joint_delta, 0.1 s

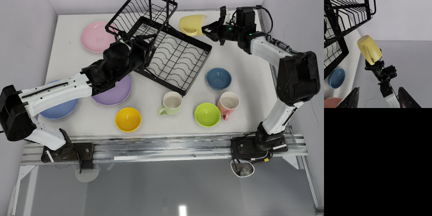R joints 13 100 68 4 -41 55, 444 -180 223, 49 79 -37, -4 44 90, 6. L joints -57 85 65 8 -15 -91, 299 24 332, 74 -65 -19, 11 -16 98, 56. Camera -240 3 1009, 40 0 -92, -4 -100 -2

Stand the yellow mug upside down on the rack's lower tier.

R525484472676483571494 L491564589503498452499
